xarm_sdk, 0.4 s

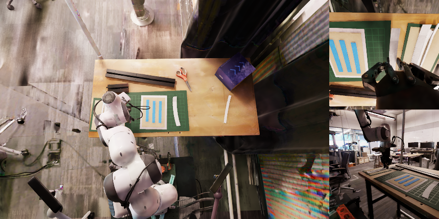R 518 215 67, 1 4 -100, 2 100 4, 26. Camera 225 -60 1308, 24 -1 -97, -3 -100 0
arm.set_servo_cartesian([517.6, 214.6, 67.3, 177.8, 0.3, 178.6])
arm.set_gripper_position(249)

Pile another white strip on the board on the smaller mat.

arm.set_servo_cartesian([514.6, 274.8, 67.0, 180.2, -0.2, 176.7])
arm.set_gripper_position(3)
